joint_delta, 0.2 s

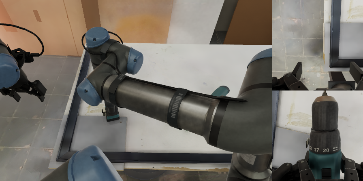R joints -31 -109 -88 -73 90 44, 430 147 198, 0 0 -100, 23 -97 0, 51. L joints -49 -69 -115 -86 90 40, 339 426 280, 0 -1 -100, 0 -100 1, 87. Camera -49 21 867, 60 1 -80, 1 -100 0

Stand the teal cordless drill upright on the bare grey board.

R579532455512500618460 L500500500500500500501
